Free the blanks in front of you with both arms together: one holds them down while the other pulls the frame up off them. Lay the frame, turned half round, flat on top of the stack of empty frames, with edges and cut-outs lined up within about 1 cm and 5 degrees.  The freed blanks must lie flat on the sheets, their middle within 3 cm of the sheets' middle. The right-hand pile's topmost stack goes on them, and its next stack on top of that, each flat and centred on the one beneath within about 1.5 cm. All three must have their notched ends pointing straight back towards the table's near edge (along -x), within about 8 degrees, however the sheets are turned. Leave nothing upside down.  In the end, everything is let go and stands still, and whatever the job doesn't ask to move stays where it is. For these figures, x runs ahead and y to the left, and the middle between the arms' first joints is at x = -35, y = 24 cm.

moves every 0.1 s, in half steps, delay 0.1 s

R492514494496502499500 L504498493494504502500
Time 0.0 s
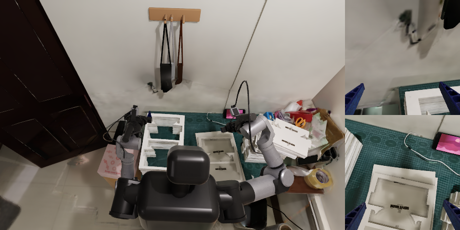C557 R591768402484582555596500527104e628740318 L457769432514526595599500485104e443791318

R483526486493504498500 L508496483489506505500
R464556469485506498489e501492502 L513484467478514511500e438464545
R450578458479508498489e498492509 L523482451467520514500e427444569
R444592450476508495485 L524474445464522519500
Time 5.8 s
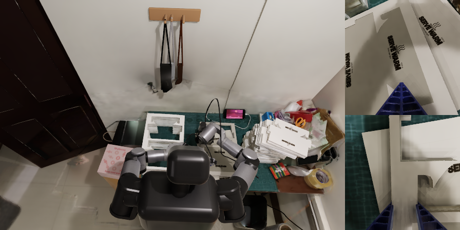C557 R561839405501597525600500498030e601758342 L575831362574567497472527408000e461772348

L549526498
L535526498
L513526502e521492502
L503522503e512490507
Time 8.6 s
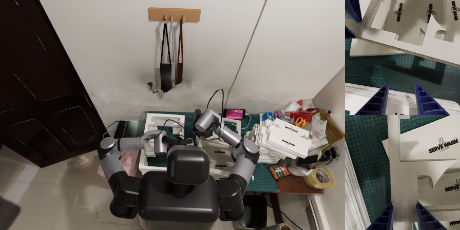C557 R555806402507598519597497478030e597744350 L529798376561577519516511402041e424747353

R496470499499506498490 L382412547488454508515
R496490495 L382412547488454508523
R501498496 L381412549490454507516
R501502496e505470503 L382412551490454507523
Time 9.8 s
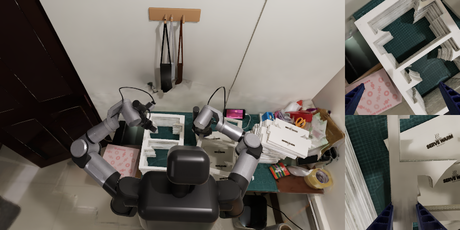C557 R553801401509598518596496474030e598731353 L470761398524591534580501440103e406720343

L508496500
L506496500
L506496500
L504496501
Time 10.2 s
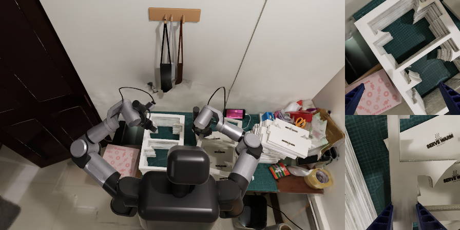C557 R553801401509598518596496474030e598731353 L471761398525591534580500440103e406720343

L504498501
L504498501
hold
hold
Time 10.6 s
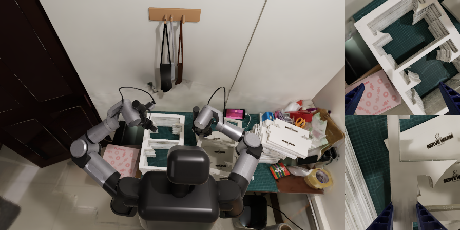C557 R553801401509598518596496474030e598731353 L471761398525591534580500441103e406720343

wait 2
R498498499500508500490
R495496497500514500490
R490494495500526500490
R486494494500540500490
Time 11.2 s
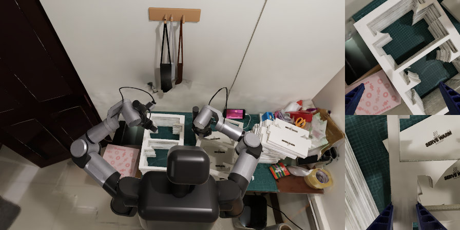C557 R553800401510598517592497462030e596730354 L471761398525591534580500440103e406720343

R483492492500544500490e477480513
R483490492500546500490e476474511
R486490496499546498490
R485492492498546499490
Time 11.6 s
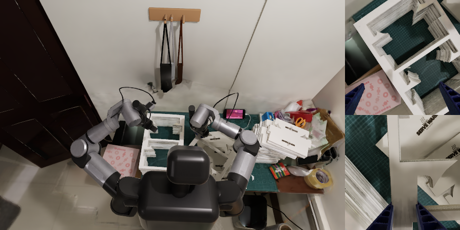C557 R550799400515598513577497436030e593728355 L471761398525591534580500440103e406720343

R483492491500548500490
R483490492500548500490e478478509
R481490493498546501490e477474507
R484492496499546498490
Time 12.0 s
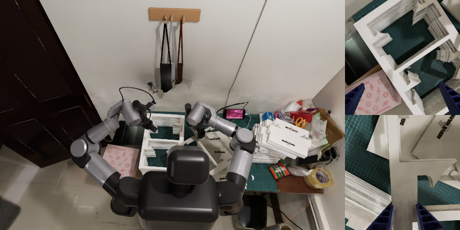C557 R546796398518598506545497411030e587725357 L471761398525591534580500440103e406720343

R483496492500546500490
R483494491500546500490
R481494491500546500490e478480504
R479494492498546501490e476476505
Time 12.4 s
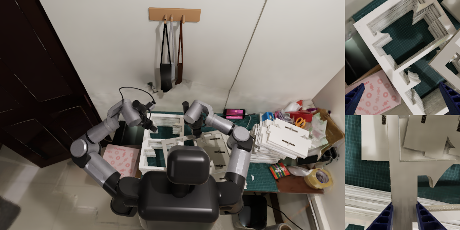C557 R542795396519598499511497401030e583723358 L471761398525591534580500440103e406720343

R482496495499548498490
R479498494500548500490
R479498492500546500490
R481498493498546501490
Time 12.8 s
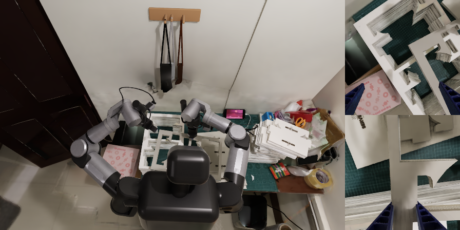C557 R539795395518598493475497403030e579721359 L471761398525591534580500440103e406720343

R477498492498546501490e482484501
R477500494500548500490e484480501
R479500498502546499490
R479502494500546500490
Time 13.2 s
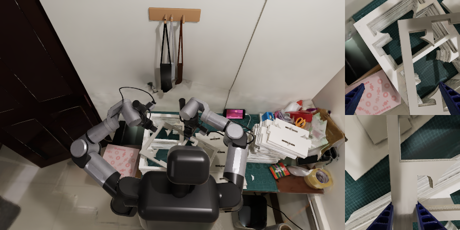C557 R534795394514598487442497418030e577719360 L471761398525591534580500440103e406720343

R475502493498546501490
R476504495498546501490
R474504495501548502490
R474504495501548502490
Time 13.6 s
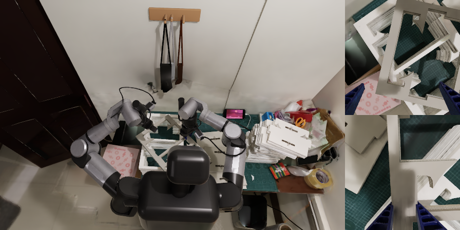C557 R531795393509598483420497440030e575719360 L471761398525591534580500440103e406720343

R475504493499546502490
R475504493498546501490e496490499
R473504493500546500490e496490499
R477504499502546499490
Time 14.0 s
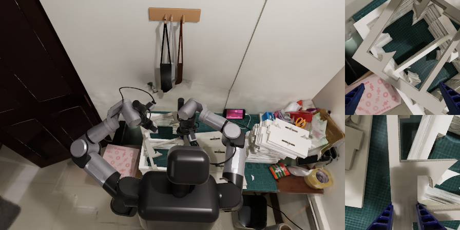C557 R525796392502598480403497477030e575719360 L471761398525591534580500440103e406720343

R478504496501540502490
R480504495501536502490
R486504494500524500490
R490502495498514501490
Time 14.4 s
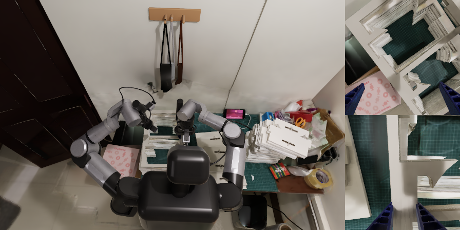C557 R522797392497598481400497503030e575718360 L471761398525591534580500440103e406720343

R493500498499506502490
R494500500e498490499
Re498490499
hold
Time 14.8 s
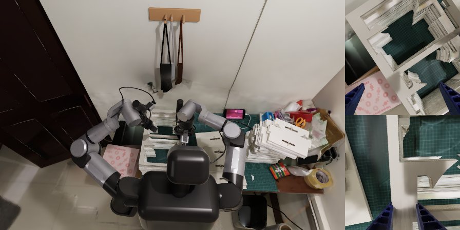C557 R521797391495598481400496506030e575717360 L471761398525591534580500440103e406720343

hold
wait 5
R499510498
R497522497502502499490
R498532494
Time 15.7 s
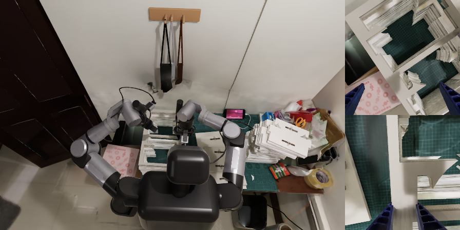C557 R520798391495598482400496507030e575718360 L471761398525591534580500440103e406720343

R498532492
R499530496
R499526498e494496500
R500522500e494490500
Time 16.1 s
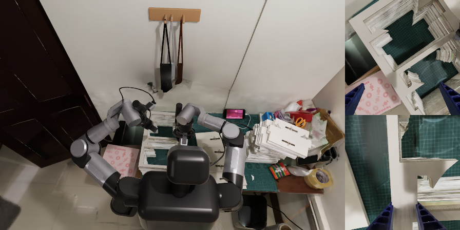C557 R520804390495598481400496507030e574719360 L471761398525591534580500440103e406720343

R502518501
R500510500
R500504500
hold
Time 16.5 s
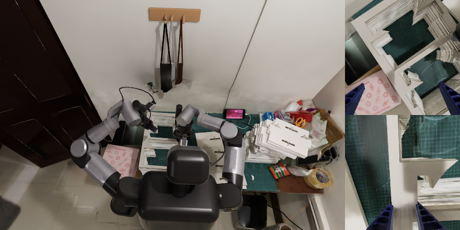C557 R520806391495598482400496507030e574719360 L471761398525591534580500440103e406720343

hold
hold
R499502498502500499523
R499502498502500499523
R502500499500500500519
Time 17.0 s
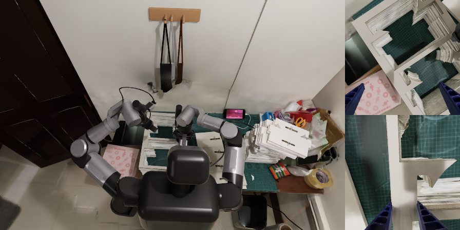C557 R520807391495598482400496507041e574719360 L471761398525591534580500440103e406720343

hold
hold
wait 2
R501488502
R501476504
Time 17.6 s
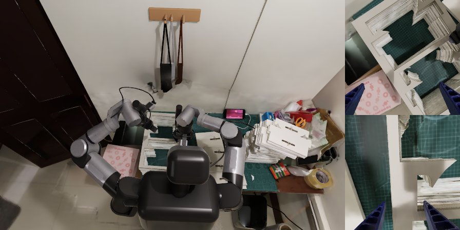C557 R520806390495598482400496507052e574718360 L471761398525591534580500440103e406720343

R503450510
R508432512
R520430511502480499500
R530438504502462499500e512460490
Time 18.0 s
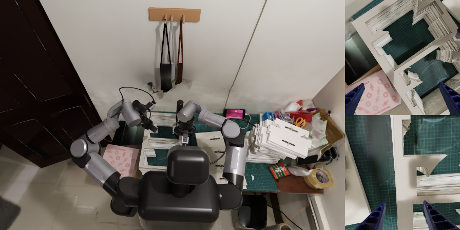C557 R523795392497598482400497500052e575713359 L471761398525591534580500440103e406720343

R541444496501454502500e521464487
R551446496500450500500
R550448492500448500500
R546448493500446500500
